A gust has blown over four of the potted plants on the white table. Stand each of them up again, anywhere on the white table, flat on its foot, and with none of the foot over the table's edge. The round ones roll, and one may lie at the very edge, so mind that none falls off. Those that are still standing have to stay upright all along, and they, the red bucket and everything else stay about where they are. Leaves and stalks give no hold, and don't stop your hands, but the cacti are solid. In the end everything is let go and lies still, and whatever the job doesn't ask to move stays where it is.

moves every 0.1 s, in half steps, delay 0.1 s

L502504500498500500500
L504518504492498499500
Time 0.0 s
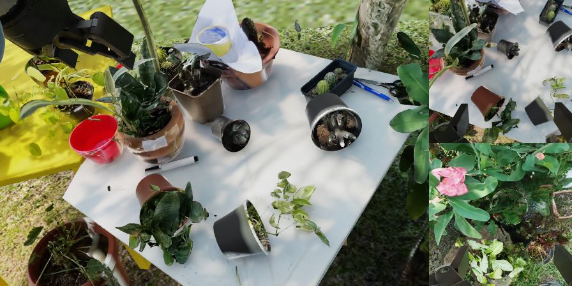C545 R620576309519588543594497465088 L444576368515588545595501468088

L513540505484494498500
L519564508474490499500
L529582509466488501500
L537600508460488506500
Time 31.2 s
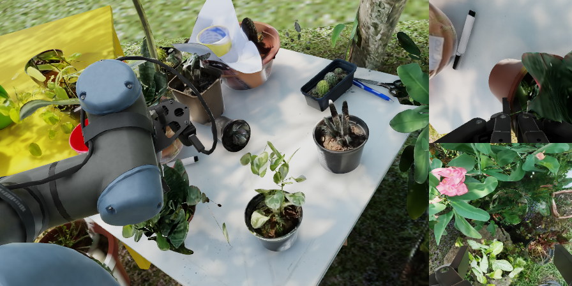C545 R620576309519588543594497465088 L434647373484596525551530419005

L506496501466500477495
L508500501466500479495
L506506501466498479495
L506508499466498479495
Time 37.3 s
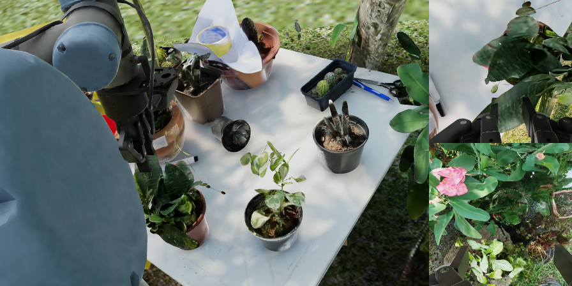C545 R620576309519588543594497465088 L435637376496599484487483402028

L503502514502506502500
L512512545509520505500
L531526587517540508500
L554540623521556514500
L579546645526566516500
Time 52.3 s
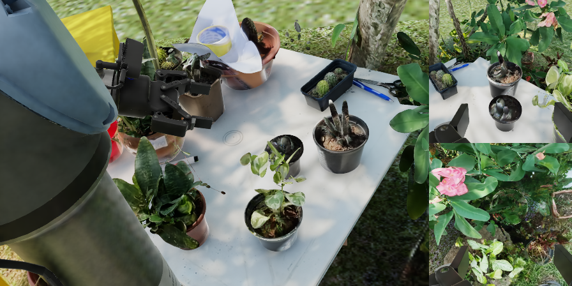C545 R620576309519588543594497465088 L470625394590544505506500400087

hold
hold
hold
hold
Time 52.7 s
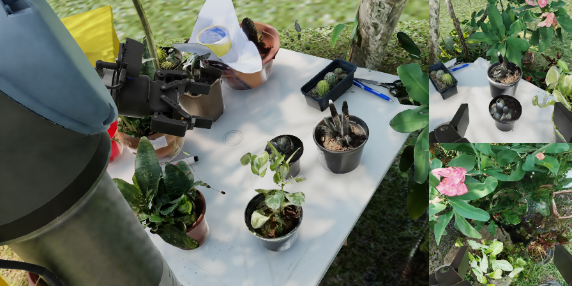C545 R620576309519588543594497465088 L470625394590544505506500400087

hold
hold
hold
hold
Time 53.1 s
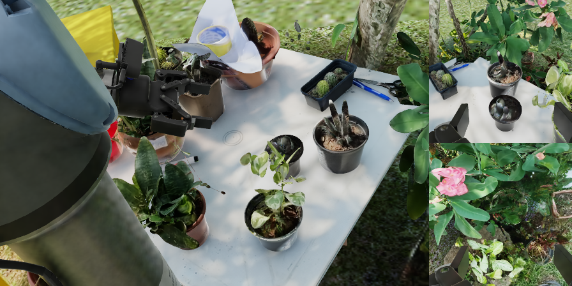C545 R620576309519588543594497465088 L470625394590544505506500400087

done
